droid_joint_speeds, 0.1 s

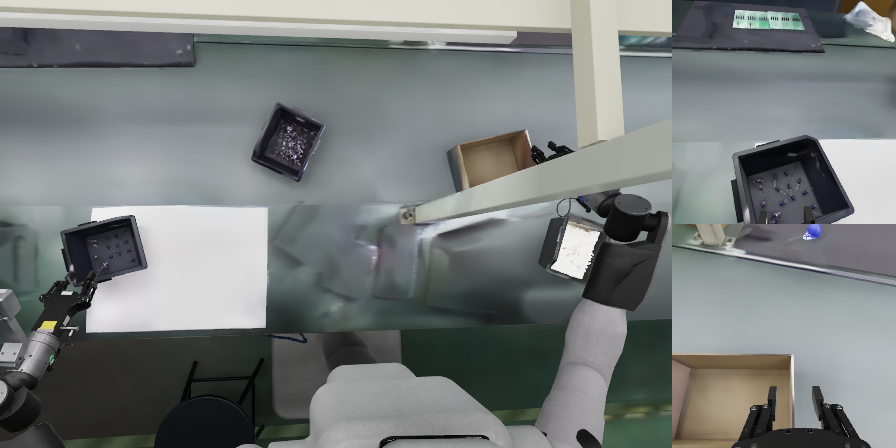R joints 10 42 10 -85 12 52 39, 534 -435 123, 68 15 -72, 22 -98 0, 35. L joints 62 42 -58 -95 -45 26 -45, 254 593 122, 73 -10 -68, -4 -99 10, 37. Camera 304 150 1016, 6 -10 -99, -2 -100 10

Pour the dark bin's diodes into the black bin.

[0.00, 0.00, 0.00, 0.00, 0.00, 0.00, 0.00, 0.49, -0.40, -0.16, 0.06, -0.16, -0.28, 0.77, 0.98, 0.48]
